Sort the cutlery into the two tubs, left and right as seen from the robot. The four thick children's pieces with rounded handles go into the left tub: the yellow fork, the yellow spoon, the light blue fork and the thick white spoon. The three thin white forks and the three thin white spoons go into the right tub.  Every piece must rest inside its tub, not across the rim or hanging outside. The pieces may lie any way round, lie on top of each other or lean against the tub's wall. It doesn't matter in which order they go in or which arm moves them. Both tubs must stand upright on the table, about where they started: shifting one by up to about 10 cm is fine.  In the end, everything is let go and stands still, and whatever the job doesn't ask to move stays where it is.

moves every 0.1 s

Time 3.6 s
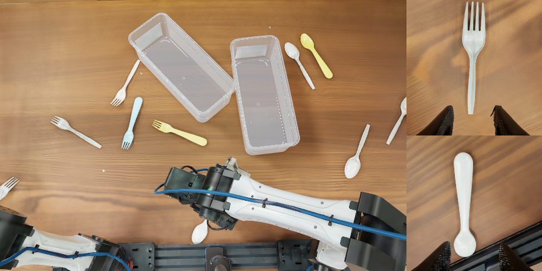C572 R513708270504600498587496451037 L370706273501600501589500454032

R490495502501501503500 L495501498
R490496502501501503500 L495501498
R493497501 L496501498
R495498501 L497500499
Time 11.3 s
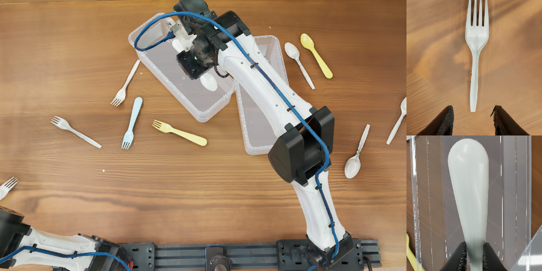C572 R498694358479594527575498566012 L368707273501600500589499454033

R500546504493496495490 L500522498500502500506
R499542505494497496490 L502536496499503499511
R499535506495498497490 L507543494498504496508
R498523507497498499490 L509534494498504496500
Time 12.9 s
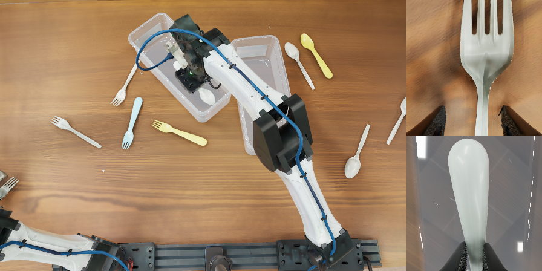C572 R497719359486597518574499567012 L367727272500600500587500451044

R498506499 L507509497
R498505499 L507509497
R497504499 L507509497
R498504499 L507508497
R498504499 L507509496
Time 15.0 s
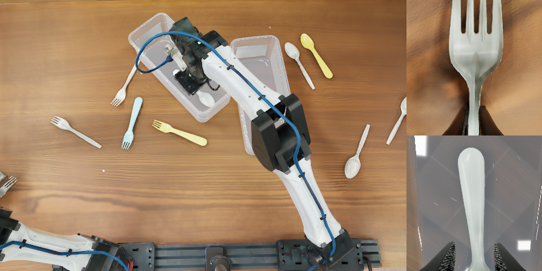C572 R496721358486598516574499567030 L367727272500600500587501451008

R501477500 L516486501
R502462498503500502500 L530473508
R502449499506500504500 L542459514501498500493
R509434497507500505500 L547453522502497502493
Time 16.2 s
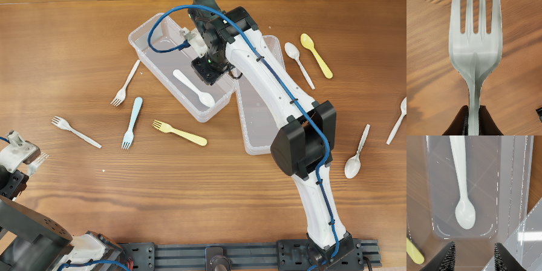C572 R509698354487598514576501566030 L399703283504600500589497455008

R530475495502503502500 L540476514503493499493
R532481493501504501500 L540476514503493499493
R531484493501504501500 L537475514504493499493
R532484494502505502505 L537475514505492500493
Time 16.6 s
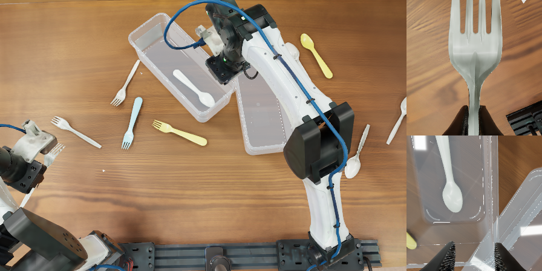C572 R518696352488599512579502561031 L411697286506600500590494458008

R534483494502506502505 L538475516505492500493
R529483494502505502500 L530478515506493500493
R531483495502507502500 L530480516506492500493
R534484493502508502500 L535481516505491499493
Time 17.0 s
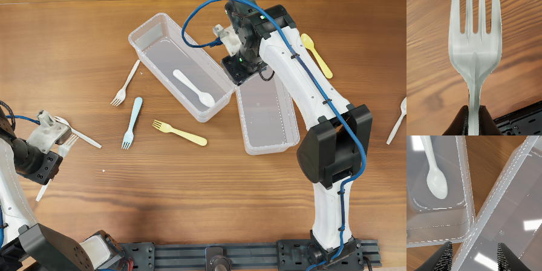C572 R527695351489599511583503556034 L421692290507600501592494461008

R540485492501509502500 L542482517505491499493
R542484492501511502500 L544484518506489498493
R529485494502508502500 L530487512506490499493
R528486493502508502500 L531490511505490498493
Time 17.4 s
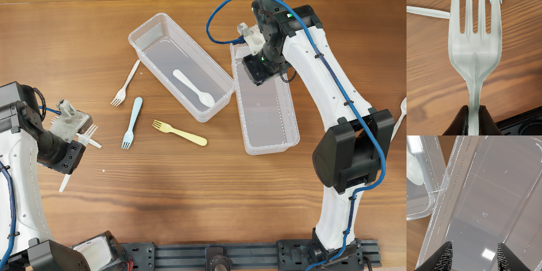C572 R538694350490599510588504548034 L433690295508600503594494465008

R531488492501509502500 L535491512505490498493
R538488491500512502505 L544493514505491497493
R542487492501514501505 L545493515505489496493
R529488492501510501500 L531494509504490497493
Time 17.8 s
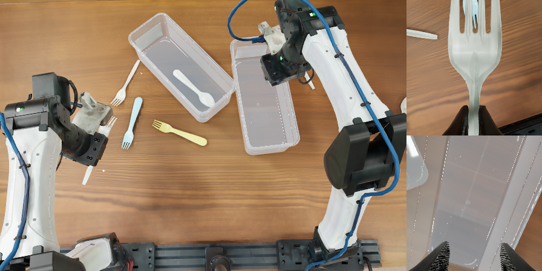C572 R549694349490599509592506538039 L445689299509599505595493469008

R528488490501509501500 L531495509503490497493
R532490489500510501500 L535495511504490497493
R539490488499513501500 L543495514504491496493
R543489488500514500500 L544495514503489496493
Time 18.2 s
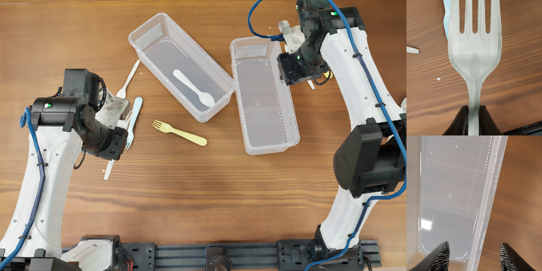C572 R558694348491599508596507528039 L456689302510599508596492474008

R541489487499514500500 L545495515503489495493
R540489486499514500500 L545494517503488495493
R540490487499514500505 L545493517503488495493
R540490487500514500505 L545494516503488495493
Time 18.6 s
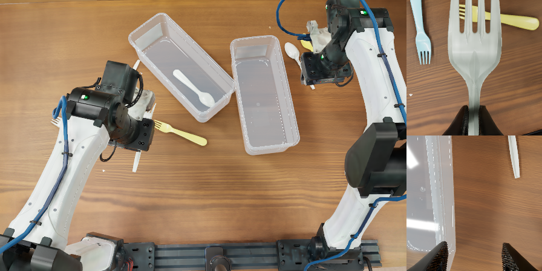C572 R571694347492600506599507513042 L470690307513599511597489480008

R527490489501510500500 L530494511502490497493
R527490488500509499500 L530493511502491497493
R531490487499511499500 L534493514503491497493
R538491487500513499500 L543493516504492496493
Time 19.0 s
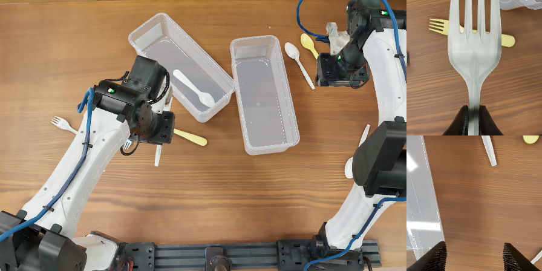C572 R580694345492600504600508503043 L481690311516598512598486485008

R543491490501514498500 L544494516503491496493
R529491492501510498500 L529494511502492498493
R528493491500509498500 L528494512503492498493
R532494492500511498500 L533493514504492498493
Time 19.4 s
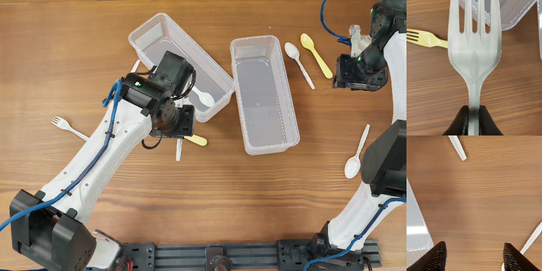C572 R590694343493600503599508492043 L492690315518598513598484491008

R539497492500513497500 L542493517504492497493
R543500492500514497500 L543494516503491497493
R541505492499513497500 L542494516503491497493
R541509493498513497500 L543493517504491497493
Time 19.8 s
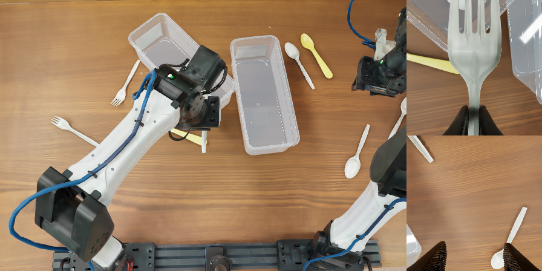C572 R602694340493600503597507478043 L506690319520597515598481496008

R529507495498509497500 L530493512504493498493
R530508495498509497500 L530494512503493498493
R533508495499510497500 L533493514503493498493
R540510493499512497500 L541494515503493497493
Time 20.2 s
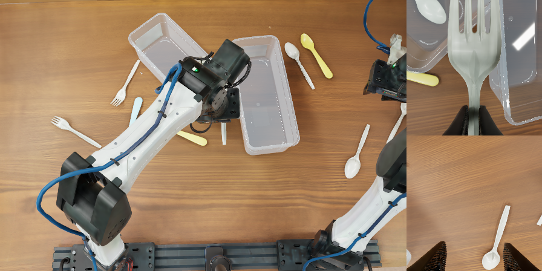C572 R610697339494600501595506469043 L517690324522596517598478500008

R544512492499513496500 L543496513503493498493
R531508496499509496500 L528495508502494499493
R530507496499508496500 L528495509502494499493
R533508496499509496500 L532494511503494499493
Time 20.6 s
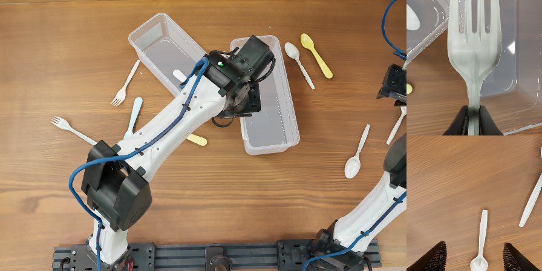C572 R619701337495600499592504460043 L528690328523596519597476504008

R540512493499510496500 L541498514503494498493
R544515491499511496500 L543503511502494498493
R541518492499511496500 L537513511501494499493
R538520493499510496500 L533519510500495501493
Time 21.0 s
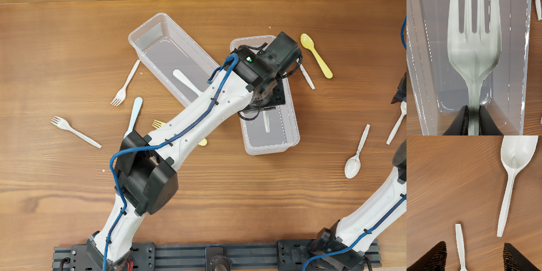C572 R631706336496600499587503451043 L541693333524595520596474508008

R531525494499508497500 L523529507499496504493
R525530494499505497500 L517535505498497505493
R516534494498503498500 L510537503497498506493
R507536490497502499500 L507532502497498506493
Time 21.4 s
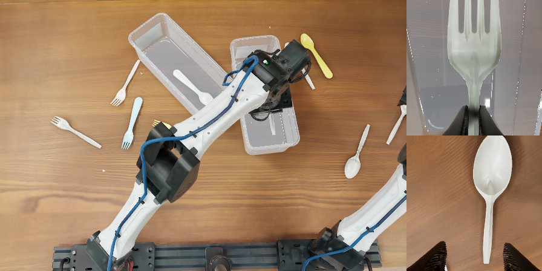C572 R638714337499600502584502447043 L545706335519597515597480511008

R502533488496501500500 L505523501499499504493
R501528487495501500500 L505517501500499503493
R502523489496501500500 L505514501
R503521489496501500500 L505515501
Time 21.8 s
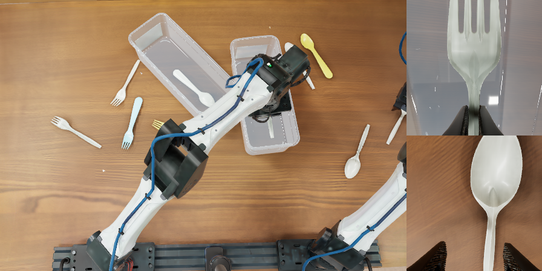C572 R638721337499600501584501446043 L546713335516598513598482512008

R502520489496501500500 L504515500501499502493
R502517489497501500500 L501515497500499504493
R502516489497501500500 L500515498500499503493
R502515489497501500500 L499512500
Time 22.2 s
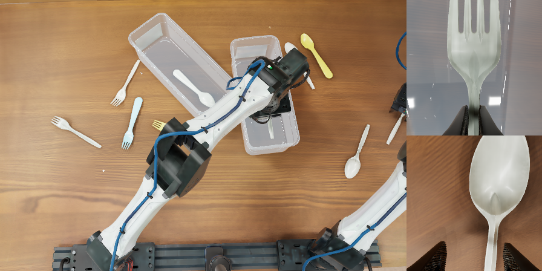C572 R638724337499600501584501446043 L547717336516598512598483512008

R502515489497501500500 L499510501
R501516488496501500500 L496511500
R501515488496501500500 L496511501
R501513488497501500500 L496508500
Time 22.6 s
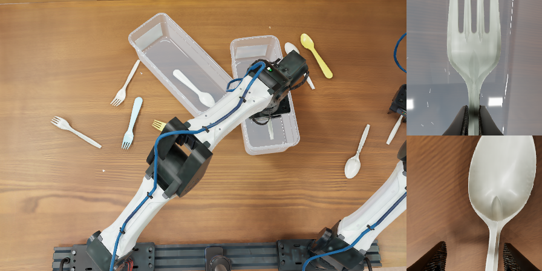C572 R638726337499600501584501446043 L547719336516598513598482512008

R502511489497501500500 L498506500
R502509489497501500500 L498505499
R502508490497501500500 L498505499
R502508489497501500500 L498505499
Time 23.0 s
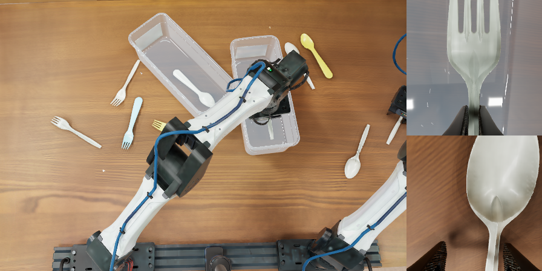C572 R638727336499600500584501446043 L547719336516598513598482512008

R502507491 L498505499
R502504494 L498504499
R502504494 L498503500
R502504494 L499502501
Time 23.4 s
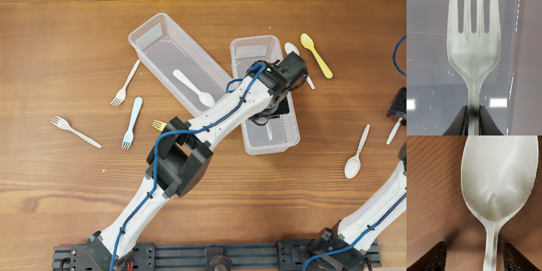C572 R638727336498600500584501446043 L546720336515598513598484512008

R502504494 L499501500
R502504494
R501504494
R502504494
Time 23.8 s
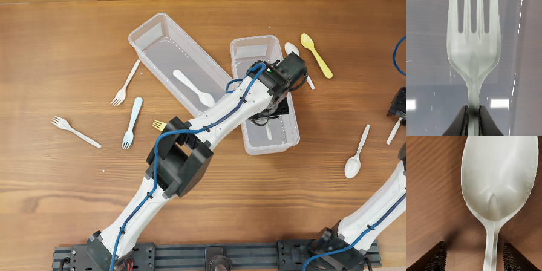C572 R638727336498600500584501446043 L546720336514598513598484512008

R502504494
R502504494498501499460 L500499500500500500523
R502504494498501499460 L500499500500500500523
R502504493497500499480 L500499500500500500516
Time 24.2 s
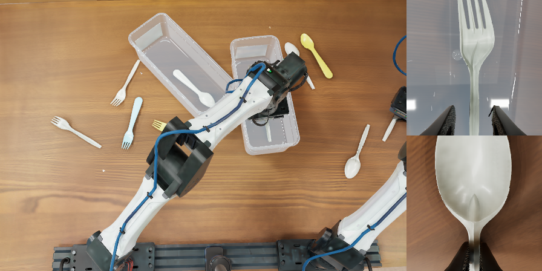C572 R637727336498600501584502446008 L546720336514598513598484512029

R502504492497500499493
R502504492497501499493
R502504492497501499493
R500495493497501499493 L500487501
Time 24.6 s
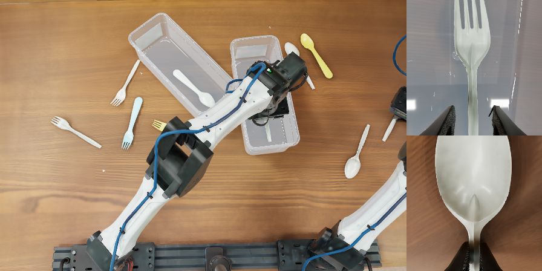C572 R637727336498600501584502446008 L546720336514598513598485512029

R497486494497500499493 L499476501
R486474496498499498493 L506454504505501495500
R474463501499498498493 L513439507510502490500
R468457507502497497493 L511434506511502489500
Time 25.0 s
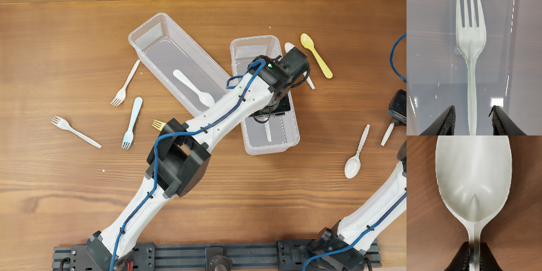C572 R633725333497600494585500447008 L546714336514598513598484512029

R465454512505495497493 L509422506512503488500
R467455512506496497493 L509416506513503487500
R477464508505498498493 L507432504511503489500
R474466507504497498493 L492446502508504494505
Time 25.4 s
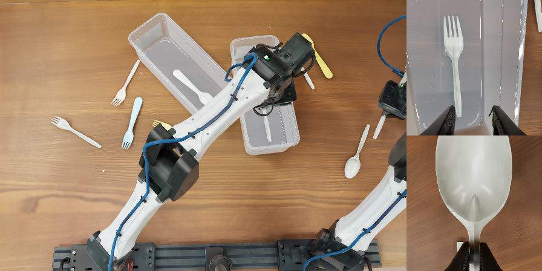C572 R625718335498600495587499451008 L547699338522595521596476510030

R468464506504496499493 L478455500504504498505
R467463507504495498493 L475460498503505500500
R465459509506494498493 L469466501501504501500
R464458507505494498493 L466473500499505503500
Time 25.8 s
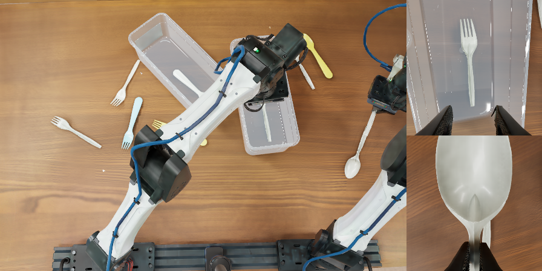C572 R615712336498600494590499457008 L539693337518596519598480508033

R468462505505495499493 L471478499499505503500
R467462506506495499493 L472478500499506502505
R465460506506494499493 L471476499499506502505
R468461506506495499493 L474475499500506500500
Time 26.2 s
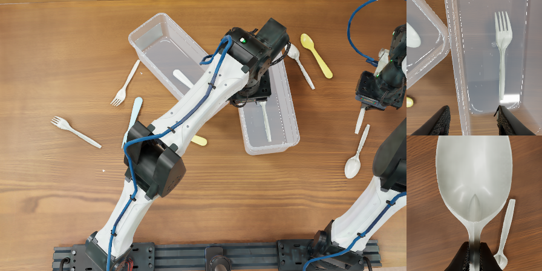C572 R605706335499600492593498463008 L529694336510599512599489507037

R465460509507494499493 L472473501500506499500
R464458510508493499493 L467473498499506500500
R471461511509495499493 L474477496499506500500
R471461512510494499493 L471480497500506499505
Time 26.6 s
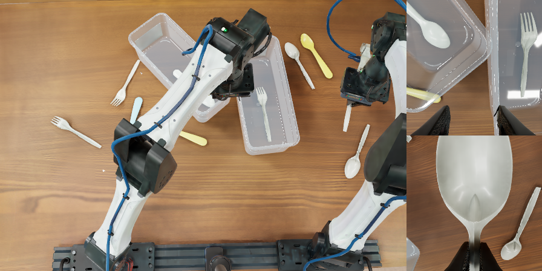C572 R595701336499600491596498470008 L519692337506599508600493504038

R469462511509493499493 L467482495499507500505
R463464510508491499493 L460481495499507499505
R459465511509490499493 L457479497501507498500
R460469509509491500493 L457480495501508498500
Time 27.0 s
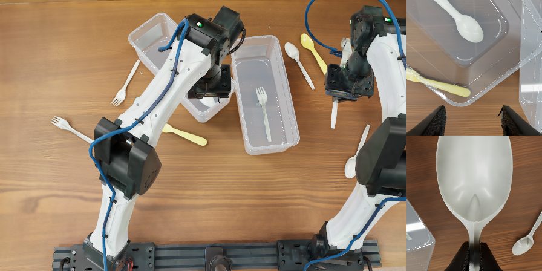C572 R584698337500600491598498481008 L505692336502600503600498502044

R461471509509491500493 L459480496502509497500
R461473508508491500493 L461483497502509497505
R460475507508491501493 L460485497502509498505
R460477507508491501493 L461488497502509498500
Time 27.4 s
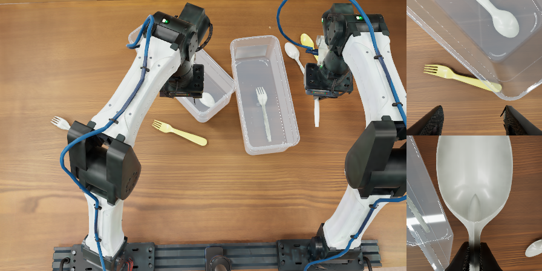C572 R572697338501600492600498492008 L490691335501600501600499497048

R460479507507491501493 L461491497502509498500
R459480508507491501493 L462495497502509498500
R459482509507492502493 L462499497502509498500
R459487507506492502493 L464503497502509498500
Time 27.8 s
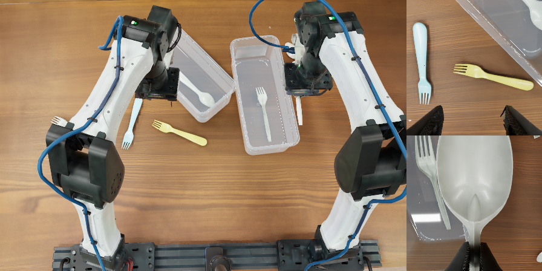C572 R560696338502600495600499503008 L476695335500600498600500493048

R460491507504493501493 L465505496502509499500
R460498507504493501493 L466508496502508499500
R461504508503493501493 L467509497503508499500
R467512506503495502493 L467511498503508500500
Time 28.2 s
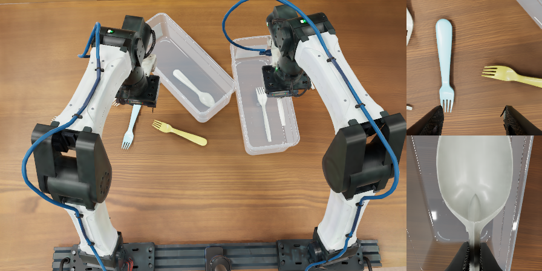C572 R549698339502600496599499512008 L464703334500600497599500489048

R472518507503497502493 L468513497502508500500
R480524503 L473517498502507500500
R485530497 L476521498503507500500
R490532495 L485525498503506500500
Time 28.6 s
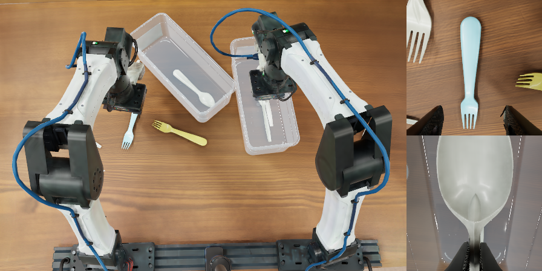C572 R544707341501600499599499513008 L455712334499600497599500485048

R492529495 L491525497501505500500
R493521496 L496518498501503499500
R493515497 L498518499
R493512498 L499519498
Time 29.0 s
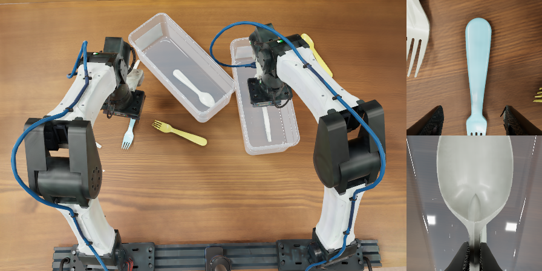C572 R544715341501600498599499513008 L454719334499600500599501483048

R493510498 L500519497
R494509498 L500515497
R493506498 L500511498
R494505499 L501509498
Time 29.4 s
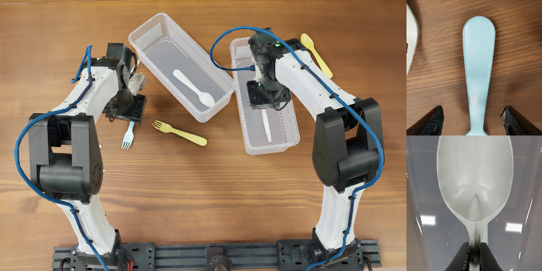C572 R544718340501600498599499513008 L454724333499600499599501483048

R495505499 L502509498
R496506499 L503510498
R497506499 L504510498
R498504500 L504508498
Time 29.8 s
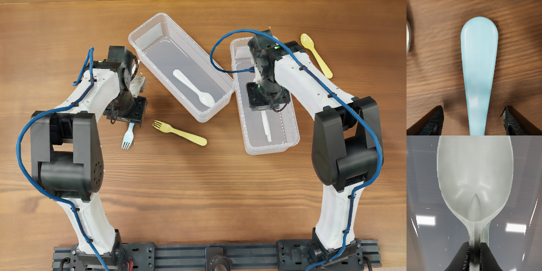C572 R544720340501600498599499513008 L454726333499600499599501483048

R497502500 L504504498
R496500499 L503503499
R496499500 L503503499
R496499500 L503503499
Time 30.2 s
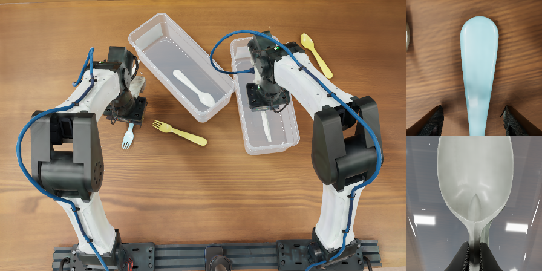C572 R544721340501600497599499513008 L454727333499600499599501483048

R496498500 L503503499
R496498500 L503503499
R496498500 L502503499
R497498500 L502503499
R498498501 L503503499
R498498501 L503503499
R498498501 L503503499
R498498501 L503503499
R499498501 L502503499
R499499501 L503503499
R499498501 L503503499
L502503499
L502503499
R499498501 L503503499
L503503499
L503503499
L502503499
L502503499
L503503499
L503503499
L503503499
R500499501501500500523 L502503499500501499460
R500499501501500500523 L502503499500501499460
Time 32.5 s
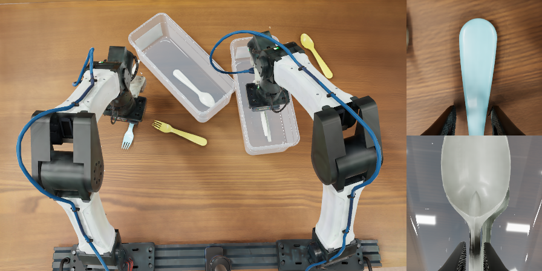C572 R544721340501600498599499513021 L454727333500600499599500483021

R500499501501500500516 L502503498499501500472
L501503497499501500487
L501503498499501500487
L501503497499501500487
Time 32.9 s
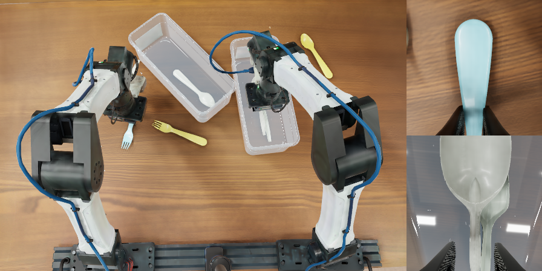C572 R544721340501600498599499513030 L454727333500600500599500483014

R502486500 L501492498
R503474501 L501481498
R505452505502499500500 L506463503500499500490
R506434511506497502500 L511445513504497499490
R516426519509496503500 L522433529510491497490
